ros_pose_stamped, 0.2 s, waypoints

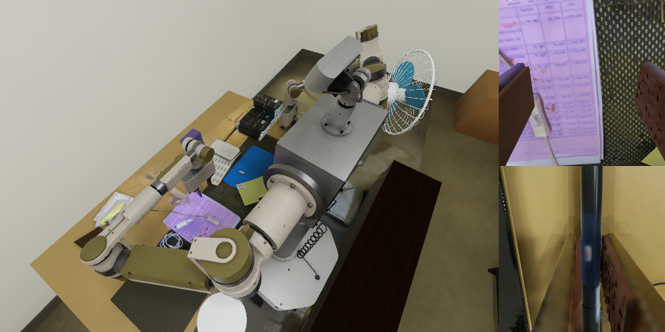R 326 -484 17, -15 -2 -99, -8 100 0, 10. L 380 179 123, 0 -1 -100, 0 -100 1, 56. Camera -71 421 951, 37 -46 -81, -78 -62 0
right_pose: {position: {x: 0.3259, y: -0.4839, z: 0.0172}, orientation: {x: 0.040, y: -0.996, z: 0.005, w: 0.074}}
right_gripper: {position: 0.0098}
left_pose: {position: {x: 0.3799, y: 0.1788, z: 0.1228}, orientation: {x: 1.000, y: 0.002, z: 0.000, w: 0.003}}
left_gripper: {position: 0.0559}

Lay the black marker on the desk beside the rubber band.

right_pose: {position: {x: 0.3251, y: -0.4844, z: 0.0149}, orientation: {x: 0.042, y: -0.996, z: 0.005, w: 0.077}}
right_gripper: {position: 0.0028}
left_pose: {position: {x: 0.3797, y: 0.1788, z: 0.1227}, orientation: {x: 1.000, y: 0.002, z: 0.000, w: 0.003}}
left_gripper: {position: 0.0562}
